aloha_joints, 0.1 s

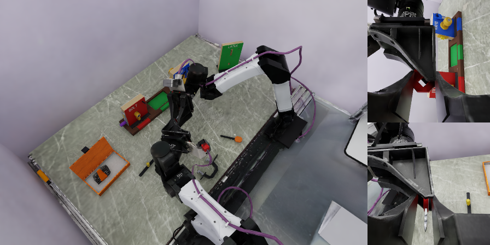R joints 40 115 74 50 -66 27, 269 133 237, -28 96 7, 90 29 -32, 23. L joints -9 51 27 11 58 83, 267 135 238, 39 -92 -10, -32 -3 -95, 32. Camera -47 446 939, 36 -41 -84, -75 -67 0
[-0.155, 0.882, 0.463, 0.197, 1.008, 1.443, 0.35, 0.695, 2.014, 1.294, 0.865, -1.154, 0.468, 0.25]

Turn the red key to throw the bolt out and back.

[-0.151, 0.885, 0.469, 0.193, 1.013, 1.452, 0.00, 0.678, 2.024, 1.292, 0.897, -1.179, 0.498, 0.24]
